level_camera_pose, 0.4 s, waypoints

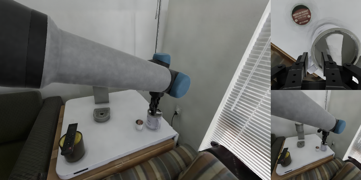R 118 386 500, 0 100 0, 43 0 90, 22. Camera 521, 2 46 89, 100 -4 0
R530597375500600500543500590022

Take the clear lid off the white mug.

R529601375500600500543500590022
